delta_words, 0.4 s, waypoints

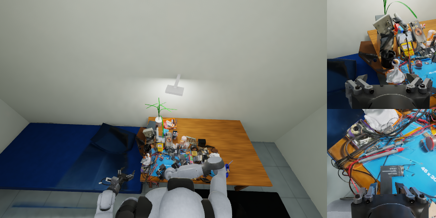R 12 1331 381, -26 93 26, 72 1 69, 42. L -244 1103 360, 25 56 79, 95 1 -31, 90. Camera 1364, 2 72 69, 100 -3 0

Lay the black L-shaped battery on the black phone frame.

R left 9 down 24 away 9 tipaway 0 close 1
